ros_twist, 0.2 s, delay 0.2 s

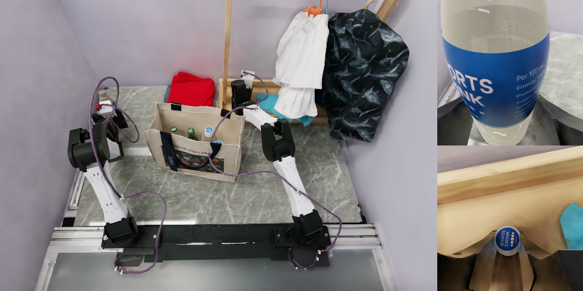R 674 -138 31, 89 -23 -39, -25 -97 1, 30. L 516 460 70, 96 26 -8, 26 -97 -1, 64. Camera -175 13 970, 51 -2 -86, -1 -100 2

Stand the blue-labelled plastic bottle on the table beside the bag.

right_twist: {linear: {x: 0.000, y: 0.003, z: 0.000}, angular: {x: 0.00, y: 0.00, z: 0.00}}
right_gripper: {position: 0.000}
left_twist: {linear: {x: -0.004, y: -0.001, z: -0.058}, angular: {x: -0.06, y: 0.15, z: -0.02}}
left_gripper: {position: 0.023}
